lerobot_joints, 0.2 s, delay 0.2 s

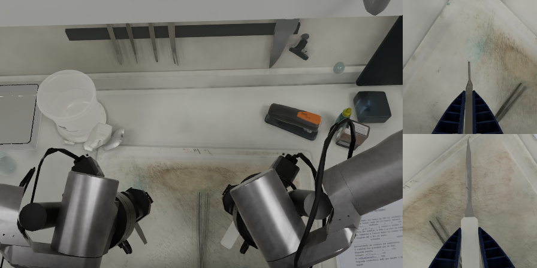R joints -93 -46 104 -127 128 -69 -119, 310 -90 107, 33 -3 -94, -57 -80 -17, 23. L joints -85 63 -101 -132 -129 -63 133, 308 144 110, 28 -4 -96, 55 -81 20, 9. Camera 124 9 881, 41 -1 -91, -4 -100 0
{"right_j1.pos": -93.3, "right_j2.pos": -45.9, "right_j3.pos": 103.7, "right_j4.pos": -127.1, "right_j5.pos": 127.7, "right_j6.pos": -68.7, "right_j7.pos": -118.9, "right_grip.pos": 22, "left_j1.pos": -85.4, "left_j2.pos": 62.9, "left_j3.pos": -100.8, "left_j4.pos": -132.3, "left_j5.pos": -128.9, "left_j6.pos": -63.3, "left_j7.pos": 133.4, "left_grip.pos": 9}

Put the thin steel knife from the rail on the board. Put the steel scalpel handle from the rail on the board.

{"right_j1.pos": -88.0, "right_j2.pos": -29.8, "right_j3.pos": 112.4, "right_j4.pos": -127.7, "right_j5.pos": 143.7, "right_j6.pos": -78.8, "right_j7.pos": -129.4, "right_grip.pos": 0, "left_j1.pos": -77.0, "left_j2.pos": 50.7, "left_j3.pos": -114.0, "left_j4.pos": -137.3, "left_j5.pos": -158.4, "left_j6.pos": -77.6, "left_j7.pos": 142.9, "left_grip.pos": 0}
